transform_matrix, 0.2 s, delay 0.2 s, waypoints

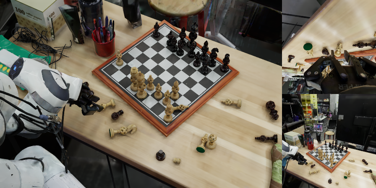R 363 124 47, 45 -39 -80, 64 77 -1, 37. Camera -239 -382 1156, 51 29 -81, 48 -88 -1
matrix: -0.620 0.642 0.451 0.363 0.511 0.767 -0.388 0.124 -0.595 -0.010 -0.804 0.047; gripper: 0.037

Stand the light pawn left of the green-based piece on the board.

matrix: -0.622 0.638 0.454 0.366 0.512 0.770 -0.380 0.130 -0.592 -0.004 -0.806 0.046
